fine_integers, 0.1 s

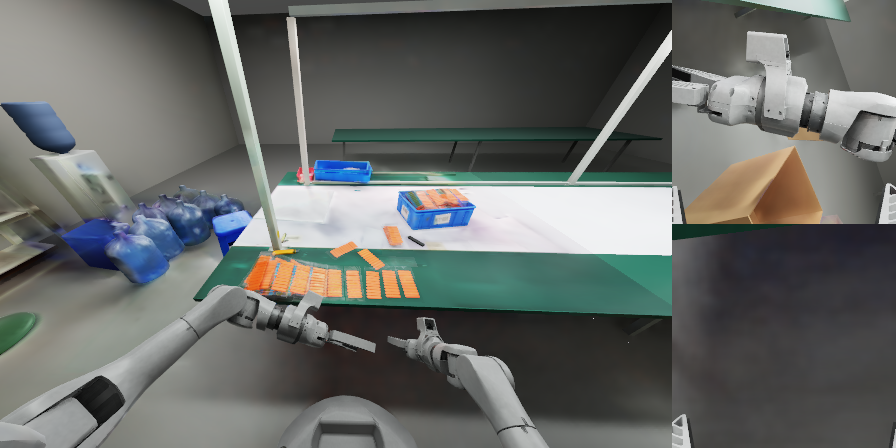R 436 -232 -97, 54 11 -84, -3 -99 -15, 119. L 309 -35 140, -13 -93 -35, -37 -28 88, 119. Base. Camera 54 24 733, 83 3 -56, 2 -100 -2
43585,-23179,-9720,-28845,1051,-8372,11921,30898,-3459,13964,18771,-4512,1342,11919,0,0,0

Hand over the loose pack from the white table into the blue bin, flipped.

43943,-23095,-8338,-28007,1554,-8560,11921,30888,-3455,13953,18782,-4508,1338,11892,0,0,1
